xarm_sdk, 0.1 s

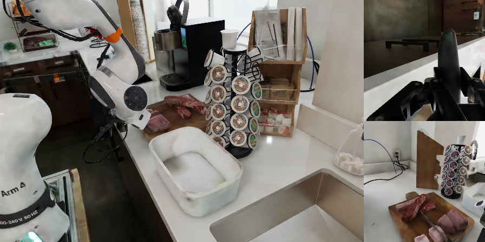R 291 335 65, -11 84 -54, 3 54 84, 28. Camera 199 -550 512, 34 80 -50, 90 -43 -8
arm.set_servo_cartesian([291.3, 335.5, 65.3, 122.8, -4.8, -175.8])
arm.set_gripper_position(270)

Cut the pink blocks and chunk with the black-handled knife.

arm.set_servo_cartesian([295.3, 336.1, 56.1, 122.4, -3.7, -176.4])
arm.set_gripper_position(1)
